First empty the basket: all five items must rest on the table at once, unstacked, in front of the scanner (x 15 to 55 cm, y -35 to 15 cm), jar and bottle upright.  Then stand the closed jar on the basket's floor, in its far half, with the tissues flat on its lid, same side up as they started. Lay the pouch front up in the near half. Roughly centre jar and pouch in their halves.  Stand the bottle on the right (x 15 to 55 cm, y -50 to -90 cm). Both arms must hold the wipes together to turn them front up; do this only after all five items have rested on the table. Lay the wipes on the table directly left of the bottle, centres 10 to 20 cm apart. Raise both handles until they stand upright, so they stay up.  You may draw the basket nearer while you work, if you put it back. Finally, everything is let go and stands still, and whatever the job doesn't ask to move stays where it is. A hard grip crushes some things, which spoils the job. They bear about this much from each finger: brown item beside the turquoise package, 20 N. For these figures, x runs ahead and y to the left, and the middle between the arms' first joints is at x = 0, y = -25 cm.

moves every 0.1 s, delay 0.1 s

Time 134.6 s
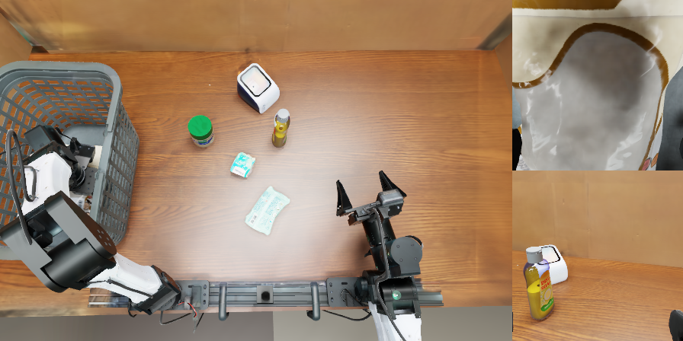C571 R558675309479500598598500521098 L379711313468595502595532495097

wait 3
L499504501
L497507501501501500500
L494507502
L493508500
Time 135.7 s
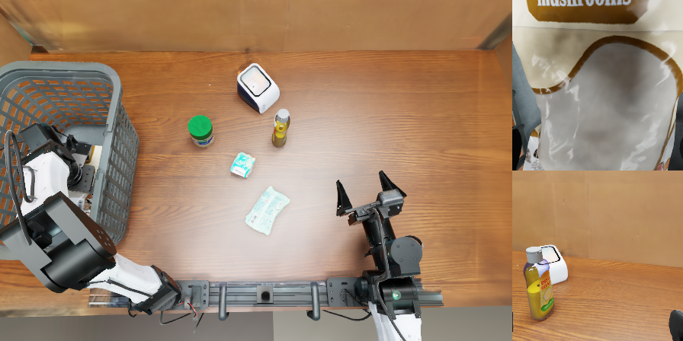C571 R558675309479500598598500521098 L376710315466594505594534495097

L496517497498501491500
L498517497498501491500
L498517498498501491500
L498517498498501491500
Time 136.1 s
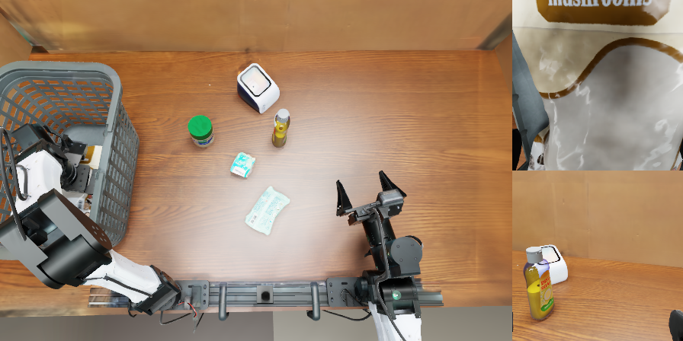C571 R558675309479500598598500521098 L375711315471596504596529495097

L499517498498501492500
L500516497498501494500
L501515497498501495500
L501514496498500496500
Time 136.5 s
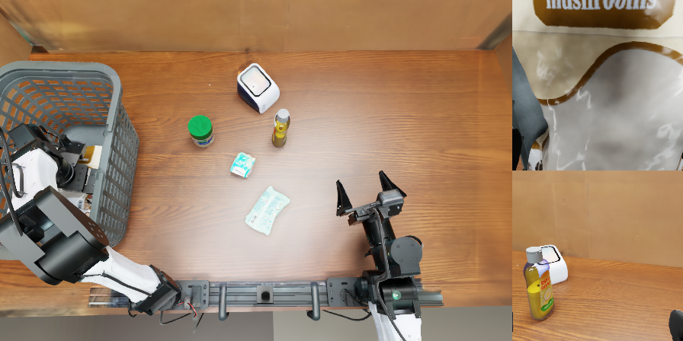C571 R558675309479500598598500521098 L374711315474596504596526495097

L500514496498500496500
L500514496498500496500
L500512497499500496500
L501510497
